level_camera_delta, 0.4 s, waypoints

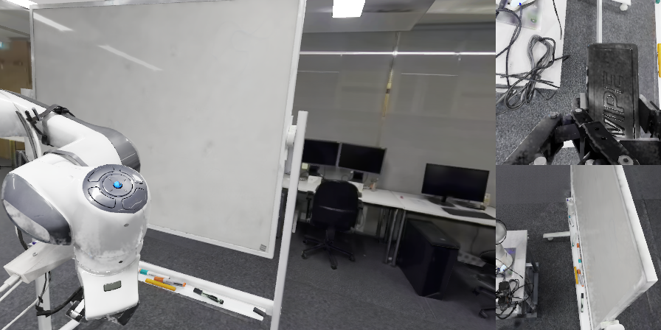R -252 379 425, -31 84 43, 27 -36 89, 50. Camera 699, 2 19 98, 100 -10 0

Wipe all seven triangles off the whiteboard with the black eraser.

R500503496499500500459
